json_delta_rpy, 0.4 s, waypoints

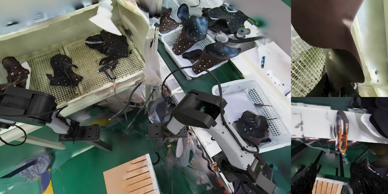R -174 -450 137, 7 -16 -99, -89 -46 1, 60. L 187 539 222, 89 36 -29, 39 -24 89, 16. Camera -174 -110 880, 42 -1 -91, -4 -100 0

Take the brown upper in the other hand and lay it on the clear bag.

{"right": {"position": {"x": 2.4, "y": 3.1, "z": -0.1}, "rotation": {"roll": 0.6, "pitch": -0.5, "yaw": -0.6}}, "left": {"position": {"x": -3.2, "y": 14.1, "z": -39.1}, "rotation": {"roll": -2.2, "pitch": -0.2, "yaw": 1.7}, "grip": 0.00}}
